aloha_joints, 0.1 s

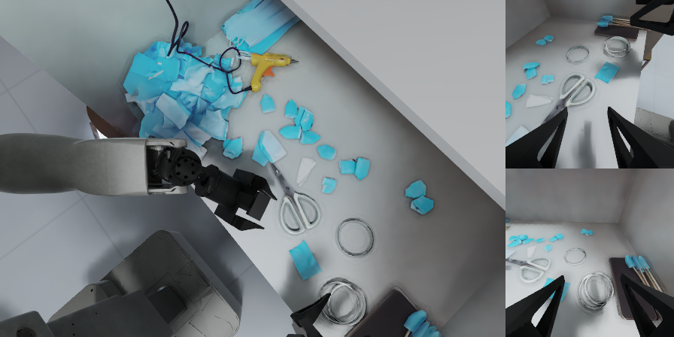R joints 32 -4 -3 126 -4 -26 0, 441 -256 112, 93 -2 -36, -1 -100 3, 89. L joints 11 35 -42 -109 10 34 31, 474 -20 70, 32 -72 -61, -93 -35 -8, 62. Torso joints -310. Base. Camera 415 -45 651, 17 18 -97, 73 -68 0
[0.186, 0.611, -0.731, -1.897, 0.173, 0.589, 0.537, 0.69, 0.554, -0.074, -0.057, 2.202, -0.062, -0.447, -0.003, 0.99, -0.310, 0.000, 0.000, 0.000]

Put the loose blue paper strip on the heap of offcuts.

[0.259, 0.585, -0.807, -1.842, 0.151, 0.559, 0.609, 0.71, 0.554, -0.074, -0.057, 2.202, -0.062, -0.447, -0.003, 0.99, -0.310, 0.000, 0.000, 0.000]
